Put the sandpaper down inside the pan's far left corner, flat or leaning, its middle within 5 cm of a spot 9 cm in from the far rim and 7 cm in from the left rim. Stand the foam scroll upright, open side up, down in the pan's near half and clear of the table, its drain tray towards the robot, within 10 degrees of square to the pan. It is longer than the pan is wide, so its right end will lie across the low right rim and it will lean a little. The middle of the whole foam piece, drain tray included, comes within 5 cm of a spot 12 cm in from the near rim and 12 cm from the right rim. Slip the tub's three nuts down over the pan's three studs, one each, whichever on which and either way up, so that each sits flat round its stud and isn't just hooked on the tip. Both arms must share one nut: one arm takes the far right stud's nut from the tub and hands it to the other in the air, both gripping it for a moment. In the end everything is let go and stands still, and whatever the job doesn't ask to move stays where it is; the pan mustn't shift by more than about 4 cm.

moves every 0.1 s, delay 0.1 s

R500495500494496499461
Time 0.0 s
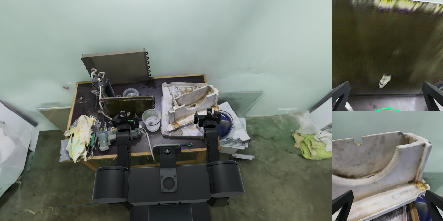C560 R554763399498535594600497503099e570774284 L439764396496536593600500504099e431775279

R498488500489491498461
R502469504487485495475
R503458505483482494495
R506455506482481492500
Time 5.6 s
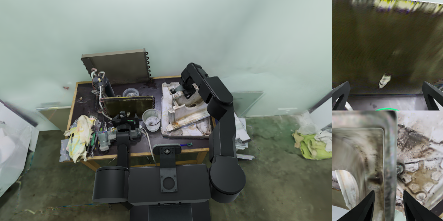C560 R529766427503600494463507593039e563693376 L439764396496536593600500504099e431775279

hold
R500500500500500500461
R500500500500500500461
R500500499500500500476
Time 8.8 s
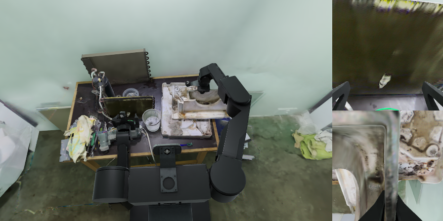C560 R553764432504600500502500600011e579687372 L439764396496536593600500504099e431775279

hold
R499500500500500500540
R499500500500500500540
R499499500500500500540
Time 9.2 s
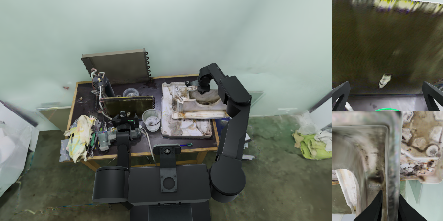C560 R553764432504600500502500600038e579687372 L439764396496536593600500504099e431775279

R500499500500500500540
R499499500500500500528
R499499500500500501514
hold
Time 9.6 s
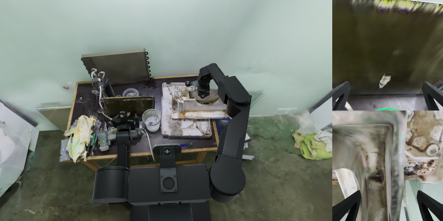C560 R553764432504600500502500600078e579687372 L439764396496536593600500504099e431775279

hold
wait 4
R501485501
R501471501
R500462498502502499500
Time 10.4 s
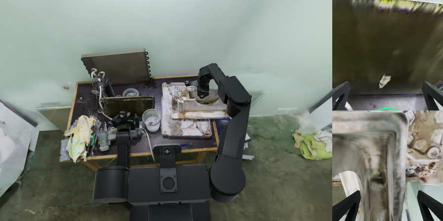C560 R551762431502600498503502600078e581685371 L439764396496536593600500504099e431775279

R498456495503504500500
R486472476504511503500
R470487461505519506500
R456496442504518509500
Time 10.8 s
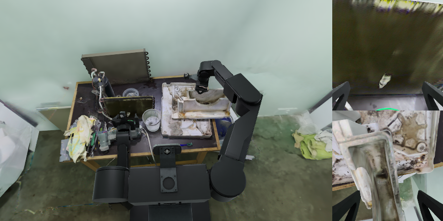C560 R547749427498600505526496597078e590680367 L439764396496536593600500504099e431775279

R446498436505520511500
R441502430504521511500e523508484
R441504426504522512500e512511492
R444504428504521510500
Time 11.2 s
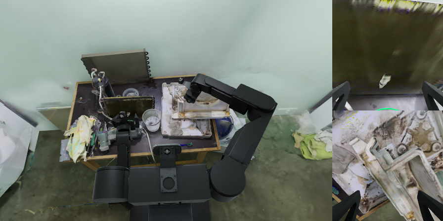C560 R529747409487598518563494578078e599684362 L439764396496536593600500504099e431775279

R447508429503519510500
R456521442503519508500
R459532452504518506500
R473543463501517504500
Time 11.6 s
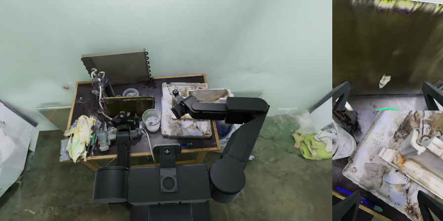C560 R515754390485594531588498547078e594695364 L439764396496536593600500504099e431775279

R483547470500515502500
R493538483500510500500
R493530488499504500500
R498521498e495524494
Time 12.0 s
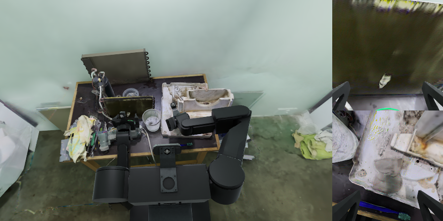C560 R511769381488594533594501533078e585711366 L439764396496536593600500504099e431775279

R500520500e498522493
R501514499
R501504502
R501499504
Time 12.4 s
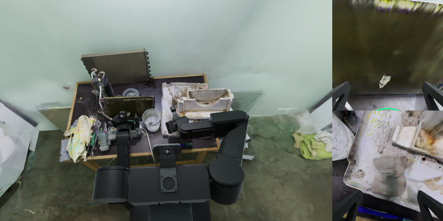C560 R511774380489594532595500532078e584717364 L439764396496536593600500504099e431775279

R500500503
R501500503
R501500503
R501500502
hold
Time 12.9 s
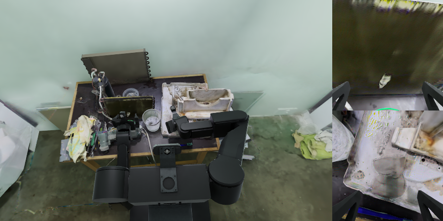C560 R511774381489594533595500532078e583717364 L439764396496536593600500504099e431775279

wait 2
R501511498495507499500
R501523496491513498500
R498534493490512498500
R498537492491509499500
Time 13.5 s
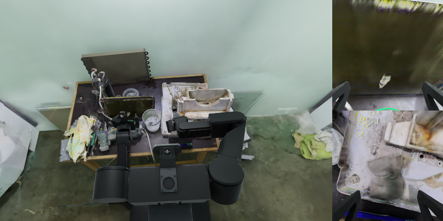C560 R511781381494596527598500520078e581721363 L439764396496536593600500504099e431775279

R501531496495505499500
R501525498498502499500
R499517498
R498513497e499515491
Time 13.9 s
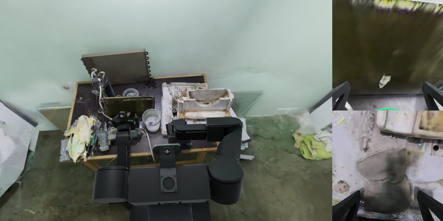C560 R512791380497597523599499515078e580728360 L439764396496536593600500504099e431775279

R499507498e500511493
R499506495
R498502496
R498502497
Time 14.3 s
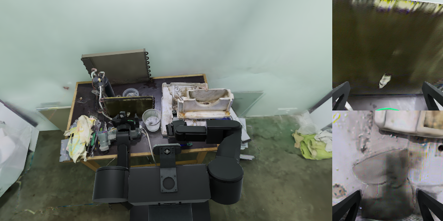C560 R512792380497597524599499515078e579731359 L439764396496536593600500504099e431775279

R498502497
R499501498
R499501498
hold
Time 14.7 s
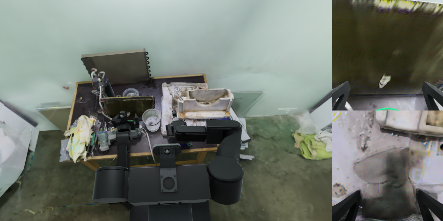C560 R512792380497597523599499515078e579731359 L439764396496536593600500504099e431775279

hold
R500501499500500500469
R500500499500500500469
R500500500500500500481
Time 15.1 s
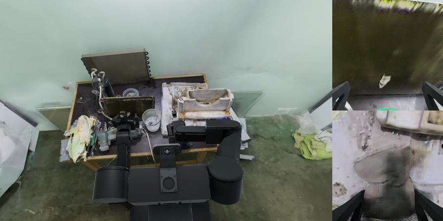C560 R512792380497597523599499515059e579731359 L439764396496536593600500504099e431775279

R500500500500500500489
R500500500500500500489
R500500500500500500489
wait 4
R500488500502498501490
R500475500504497501490
R494459505506495501490
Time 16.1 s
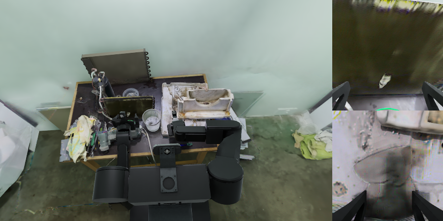C560 R511791378496597523599500516059e579728360 L439764396496536593600500504099e431775279

R488447513507494501490
R482441519508495502490
R475439520507495502490e483460523
R477448527505496502490
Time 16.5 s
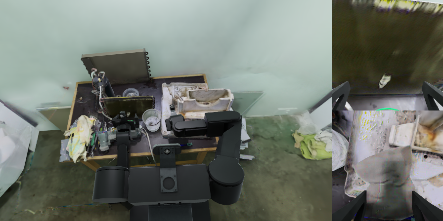C560 R506771383495596528598500520059e576717367 L439764396496536593600500504099e431775279

R483457536505498502490
R496473550502504500490
R502482562501507499490
R505491569499510499490
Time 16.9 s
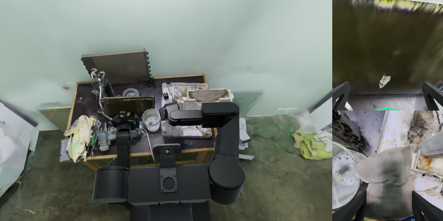C560 R500761398492595529597501523059e571708371 L439764396496536593600500504099e431775279

R508493571498510499490e486481509
R510499569498511499490e482483509
R512501567500510498490
R511515552499509499490
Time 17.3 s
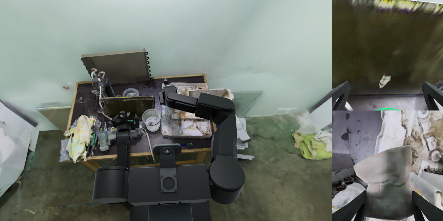C560 R500762421496597524599501515059e565705373 L439764396496536593600500504099e431775279

R512522543499508499490
R512533533498506499490
R513545526498506499490
R512549518497506499490
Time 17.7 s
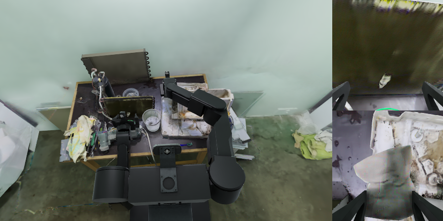C560 R502773436497597525600500510059e555708374 L439764396496536593600500504099e431775279

R512545517497506499490
R510535512499504499490
R509529506499504499490
R508521502
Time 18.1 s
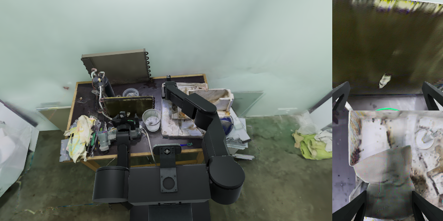C560 R503788440498597523600500507059e547714373 L439764396496536593600500504099e431775279

R505514501
R502505502
R501502501
hold
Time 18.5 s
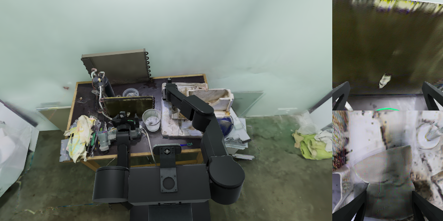C560 R504792440500597523600499505059e545715372 L439764396496536593600500504099e431775279

hold
hold
R501500500500500500515 L503487496497504500460
R501500500500500500515 L506474493494507501460
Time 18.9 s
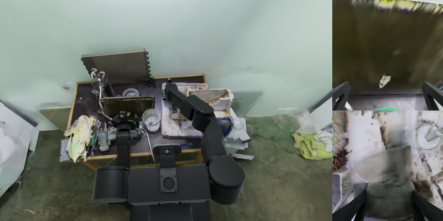C560 R504792440499597523600499505061e545715372 L440766395499542591600499502085e429774281

R501500500500500500512 L507443491496511503460
L510425490495516503460
R501486500 L508421493496516506476
R501474500 L507426497496516509492
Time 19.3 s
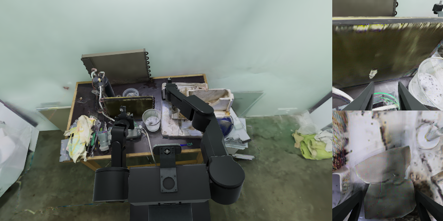C560 R505792439500598521600499504072e547714372 L445746390515556581598499482022e418768295

R500454503501493500500 L510448512493517514500
R505439508502488499500 L509463527492517521500e396402584
R511427512502479497500 L503485538487518530500e402377582
R514426509501473496500 L496495547487517535500
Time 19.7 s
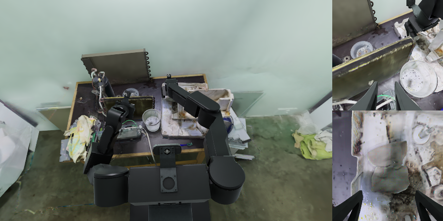C560 R505775438496599516598500521072e555706374 L450729397520572566587517455023e396743324

R520433506501472495500 L505498552486516530500
R525439503500472495500 L506500550485515529500e507404558
R535455499498471495500 L494505554488514527500e515422545
R542466497498470495500 L487508558491514524500
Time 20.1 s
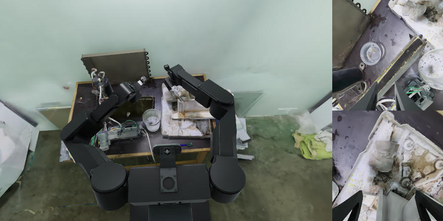C560 R512753438495599511579497562072e567692375 L454727415504588548558537427023e389707348

R554481494498471495500 L489528558491514516500
R559488492497471495500 L495538558493517511500
R563491492497471494500e525477491 L484540559493516510500e541474529
R563491495497472494500e517475493 L479536562494515509500e554470532
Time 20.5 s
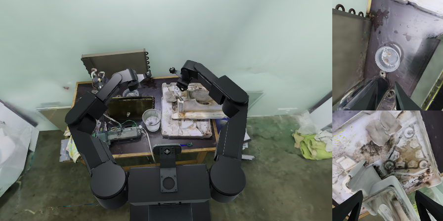C560 R530750433496600503538499592072e578686372 L452742435502593538526536410023e401694360

R560489497498475493500 L475535557496515510500
R553492499499480495500 L477542548495517508500
R540499500500487495500 L468551528496517507500
R528503503501494497500e501492499 L459553512498518505500
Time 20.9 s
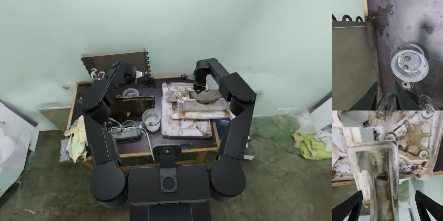C560 R548750431502600499505501600072e581681371 L447757453507593536494536407023e418687369

R515506503501497498500e498495501 L457545499500511505500
R513506503501500496500 L465540495501508504500
R506502503 L479536491498504501500
R504498502 L489529492
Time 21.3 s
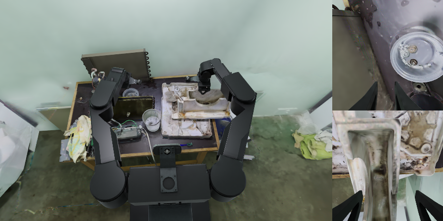C560 R552752431503600499502501600072e581681371 L435771452508593535479536409023e425689371

R504498502 L495513498
R504498502 L499504500
R504498502 L503502500
R503498502 L504502500
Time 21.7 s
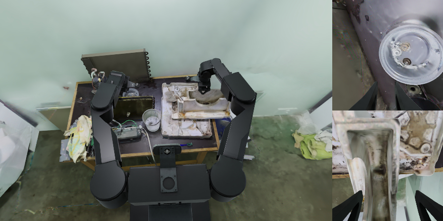C560 R552752431503600499502500600072e581681371 L433774452508593535481535408023e425692371

R503498502 L504502500
R502498501 L504502500
R501498501 L503502500
L501502500
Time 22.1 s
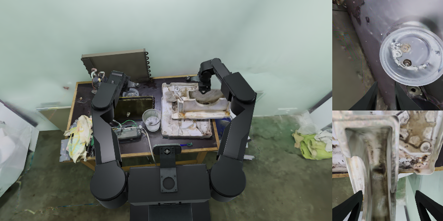C560 R553752431504600500502500600072e581681371 L434774452508593535480536409023e425692371

L499502500
L499502499
hold
hold
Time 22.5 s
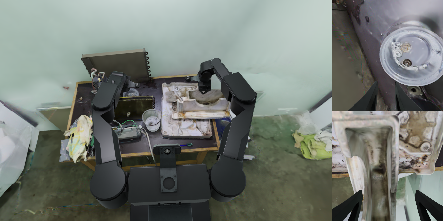C560 R553752431504600500502500600072e581681371 L434774452507594535481535408023e426692371

hold
hold
R500510503498500501468 L502508490496499503500
R500519505497500501468 L503516480491497507500
R500528506498502500480 L510523477489497506500
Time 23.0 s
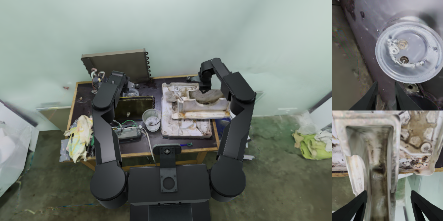C560 R553754433503600499501501600040e580682372 L431777448500596529482528406023e428693371

R498534501 L514524479490497505500
R499527499 L509522487494497504500
R500518499 L499520493498496503500
R499508500 L494517495499496503500
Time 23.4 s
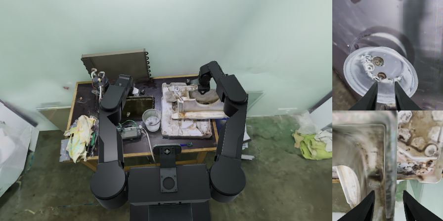C560 R553764433503600498502502600038e575687373 L436787442493598519483518403023e434698372

R498505499 L498515495498497501500
R498504499 L501507495
R498504499 L502502494498499502500e495501499
R498504499 L502499492497500499500e490499499
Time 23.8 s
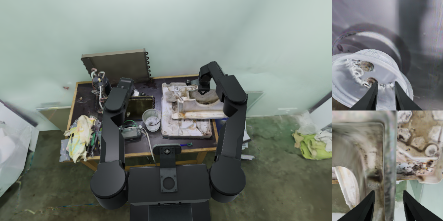C560 R553764433503600498502502600038e575687373 L437791439491598516484515402023e436701372

R498503499 L497499492497498499500
L493499491497500501500
Re496495501 L491498493498499501500
Re496495501 L494498496
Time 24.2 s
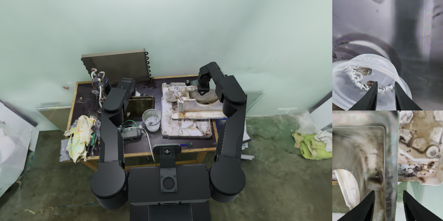C560 R552766433501600497503503600038e574688373 L437791436489599512485511402023e434701371

R502498500 L496498499
R499495503 L496499500
R499495503 L496499500
R499496502 L495499500
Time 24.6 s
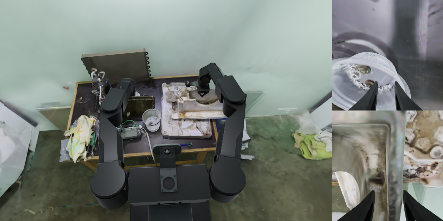C560 R553766432503600496502503600038e574688374 L437791436490599512485511402023e432701371

R500497502 L495499500
L495499500
L496499500
L498499500
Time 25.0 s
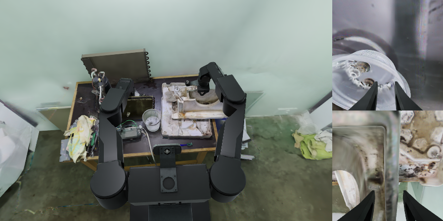C560 R553766433503600497502503600038e574687374 L436791436490599512486511402023e432701371

hold
hold
hold
hold
R500500500500500500462 L505497509504506501500
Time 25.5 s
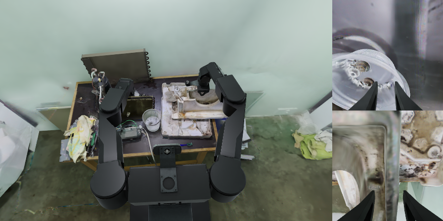C560 R553766433503600497502503600038e574687374 L436791436490599512485511402023e432701371

R500500500500500500462 L510495518509513502500
R500500500500500500476 L511498518509514504500
R500500500500500500490 L512499517508513503500
R500500500500500500490 L508503513505507503500
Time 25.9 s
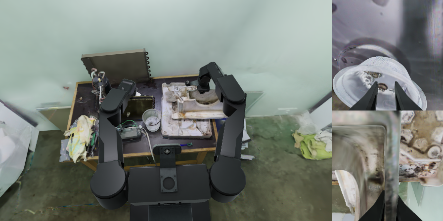C560 R553766433503600497502503600010e574687374 L438791442491597525470521407023e433701371

R500500500500500500490 L509509506501503502500
L510510505
L506511501
L501509499
